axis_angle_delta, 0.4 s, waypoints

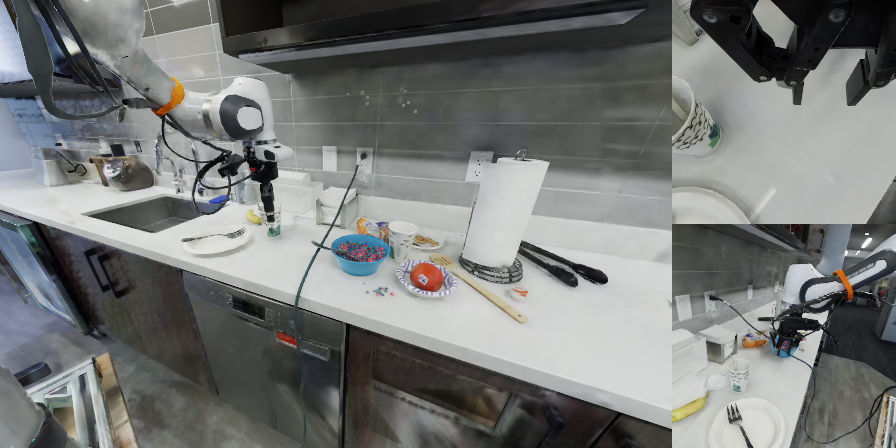R 522 166 152, 5 2 -100, -54 -84 -5, 42. Camera 165 -393 402, 70 59 -40, 65 -76 1

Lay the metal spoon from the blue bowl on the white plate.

position: 2.7 -14.6 2.0; rotation: 0.19 -0.41 -0.89 5.1; gripper: 4.2
